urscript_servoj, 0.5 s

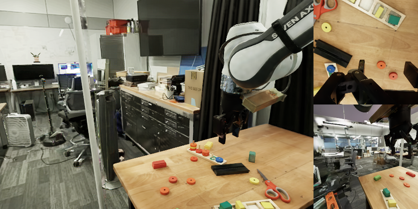R joints -10 -24 -7 -152 -11 136 0, 403 -143 254, 10 -13 -99, 18 98 -12, 60. Camera 127 430 515, 72 -66 -24, -68 -73 -1
servoj([-0.1774, -0.4251, -0.1254, -2.6450, -0.1954, 2.3684, 0.0000])
rq_move(68)

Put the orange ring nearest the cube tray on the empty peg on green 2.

servoj([-0.1391, -0.1284, -0.1534, -2.4855, -0.1074, 2.4693, -0.0869])
rq_move(66)
